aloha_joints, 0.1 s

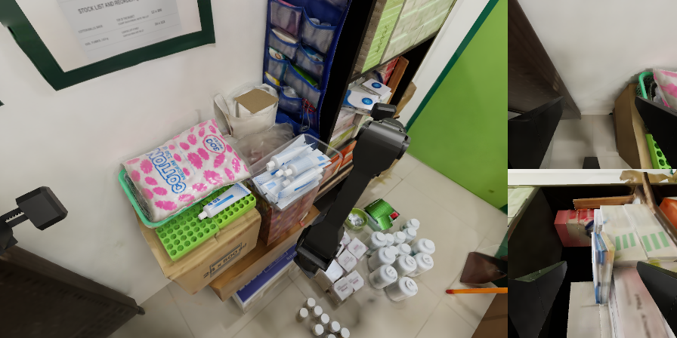R joints -76 117 47 66 -23 89, 187 -705 116, 60 -80 -7, -3 6 -100, 86. L joints 0 70 73 -44 1 -1, 351 227 264, 74 -1 -67, -1 -100 2, 86. Camera -65 10 663, 48 -38 -79, -63 -78 0
[0.002, 1.226, 1.270, -0.777, 0.015, -0.009, 1.00, -1.330, 2.040, 0.820, 1.145, -0.401, 1.554, 1.00]

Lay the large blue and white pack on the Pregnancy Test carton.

[0.002, 1.226, 1.270, -0.777, 0.015, -0.009, 1.00, -1.318, 2.072, 0.871, 1.128, -0.390, 1.555, 0.81]
